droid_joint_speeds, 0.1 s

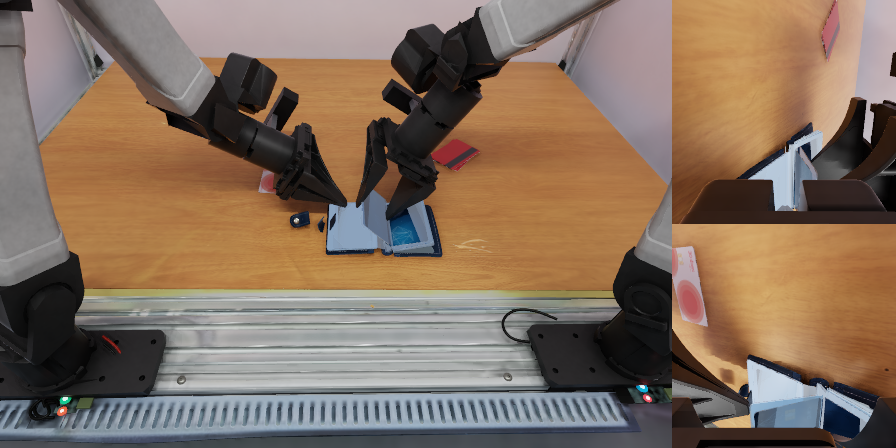R joints 33 102 57 -28 -26 39, 216 -46 38, -2 51 -86, -4 -86 -51, 47. L joints -30 108 44 14 47 -47, 229 6 38, 2 -86 -52, -2 -52 86, 0. Camera -196 31 425, 70 -3 -71, -3 -100 2

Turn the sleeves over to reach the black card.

[0.00, 0.00, 0.00, 0.00, 0.00, 0.00, 0.42, -0.07, 0.07, 0.07, -0.01, -0.01, -0.07, 1.00]
